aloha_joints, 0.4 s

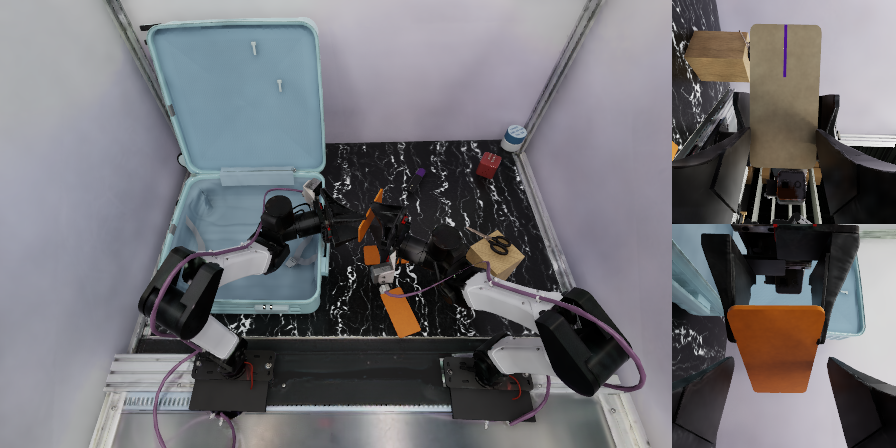R joints 37 72 27 44 -28 -90, 287 -29 242, 43 90 -2, 1 2 100, 86. L joints -28 87 38 47 44 -90, 276 3 240, 33 -94 -2, 3 -1 100, 62. Camera -197 10 958, 55 5 -83, 4 -100 -4
[-0.481, 1.522, 0.666, 0.817, 0.759, -1.576, 0.71, 0.638, 1.263, 0.473, 0.765, -0.483, -1.571, 0.99]

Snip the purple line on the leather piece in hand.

[-0.481, 1.522, 0.666, 0.820, 0.759, -1.576, 0.24, 0.512, 0.959, 0.401, 0.482, -0.548, -1.522, 1.00]
